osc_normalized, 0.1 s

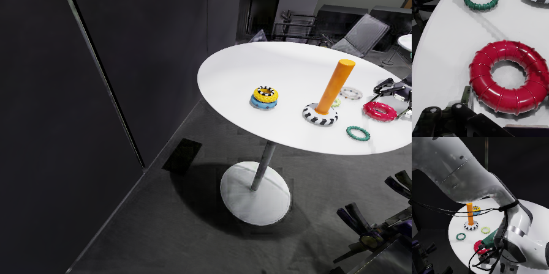R 462 -235 8, 0 76 -65, 100 0 -1, 88. Camera 272 544 403, 63 -30 -72, -43 -90 0

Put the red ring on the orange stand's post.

[0.000, 0.000, 0.000, 0.000, 0.000, 0.000, -0.10]
